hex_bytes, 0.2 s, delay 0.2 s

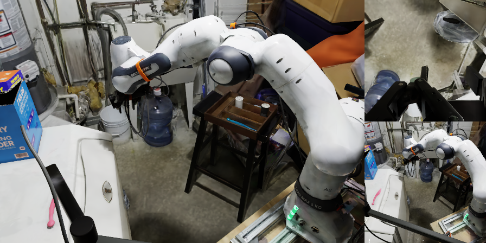R -241 736 1019, -9 98 16, -89 0 -45, 52. Camera 756, 0 62 78, 100 0 0

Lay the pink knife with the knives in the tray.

B11B106EA7CA7F78C3639
